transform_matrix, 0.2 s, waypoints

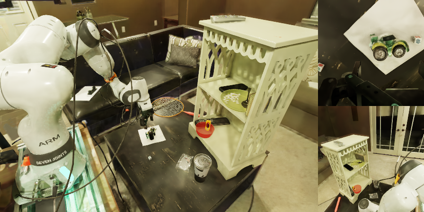R 473 295 119, 8 -12 -99, 82 58 -1, 84. Camera 114 -496 895, 40 71 -58, 86 -51 -4
matrix: -0.572 0.816 0.077 0.473 0.807 0.578 -0.122 0.295 -0.144 -0.007 -0.990 0.119; gripper: 0.084

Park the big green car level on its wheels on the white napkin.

matrix: -0.640 0.756 0.139 0.488 0.714 0.651 -0.258 0.305 -0.286 -0.066 -0.956 0.097
